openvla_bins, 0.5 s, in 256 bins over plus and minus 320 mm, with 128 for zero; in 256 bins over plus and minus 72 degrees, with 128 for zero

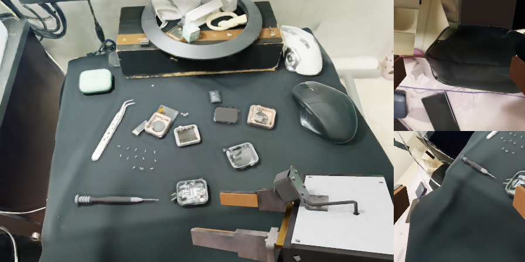R 24 94 335, -90 4 43, 40 -28 87, 74. L -434 148 322, -7 24 97, 98 -17 11, 74. Camera 433, 0 -50 -87

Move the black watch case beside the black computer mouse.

122 125 145 166 145 70 255 128 128 128 128 128 128 255
